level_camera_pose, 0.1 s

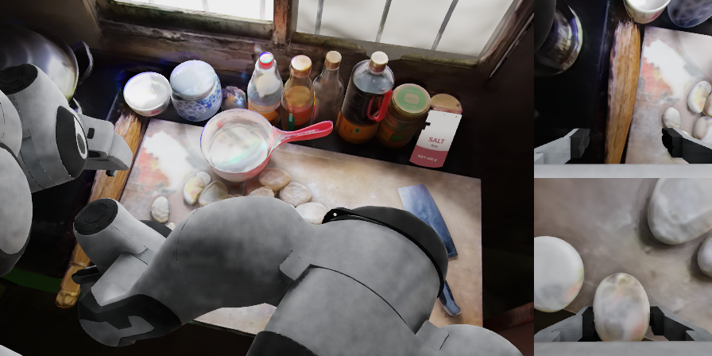R -244 870 183, 4 98 -19, 98 -1 19, 53. L -358 757 397, 0 100 0, 100 0 -3, 78. Camera 889, 0 89 45, 100 0 0
R439717296504598481598499519053 L410689349500600500600500497078

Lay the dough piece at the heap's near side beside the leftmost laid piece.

R439718296505598482598499519052
